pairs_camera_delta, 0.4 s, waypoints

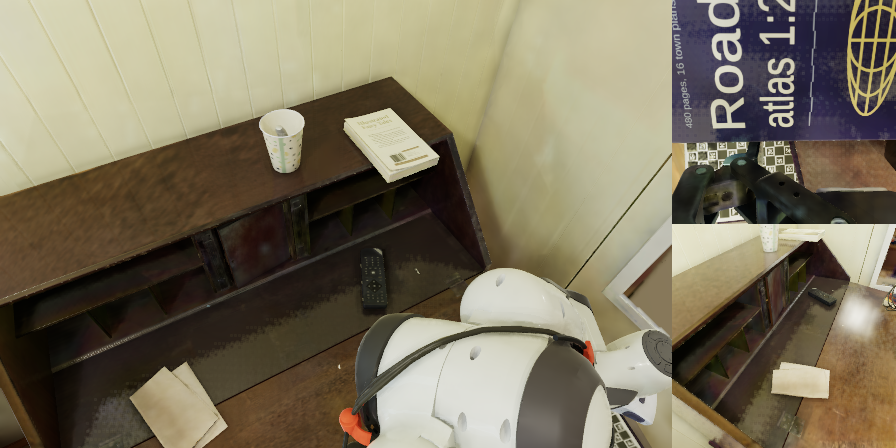R 452 373 901, -5 55 83, -26 -81 52, 89. Camera 897, 0 -63 -77

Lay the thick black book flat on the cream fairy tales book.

position x=-28 y=+13 z=-21 rotation rx=+0.5 ry=+9.2 rz=+9.9
